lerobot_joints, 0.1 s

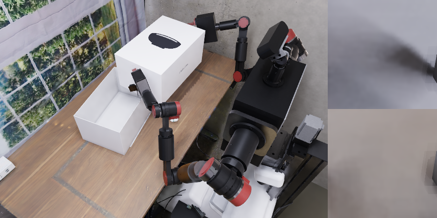R joints 131 -85 -60 -117 35 100 68, 514 -358 364, 90 30 -32, -34 1 -94, 63. L joints -114 -102 133 -122 1 73 -111, 536 60 360, 74 -62 -28, 34 -1 94, 62. Camera -28 759 1190, 34 -55 -76, -85 -52 0
{"right_j1.pos": 131.4, "right_j2.pos": -84.7, "right_j3.pos": -59.6, "right_j4.pos": -116.8, "right_j5.pos": 34.5, "right_j6.pos": 100.1, "right_j7.pos": 68.5, "right_grip.pos": 89, "left_j1.pos": -113.9, "left_j2.pos": -101.7, "left_j3.pos": 132.9, "left_j4.pos": -121.5, "left_j5.pos": 1.0, "left_j6.pos": 73.2, "left_j7.pos": -111.1, "left_grip.pos": 88}

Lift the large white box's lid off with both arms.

{"right_j1.pos": 130.9, "right_j2.pos": -84.1, "right_j3.pos": -57.6, "right_j4.pos": -118.0, "right_j5.pos": 36.4, "right_j6.pos": 101.5, "right_j7.pos": 68.5, "right_grip.pos": 89, "left_j1.pos": -113.7, "left_j2.pos": -102.3, "left_j3.pos": 133.5, "left_j4.pos": -120.8, "left_j5.pos": -0.6, "left_j6.pos": 71.6, "left_j7.pos": -110.5, "left_grip.pos": 88}
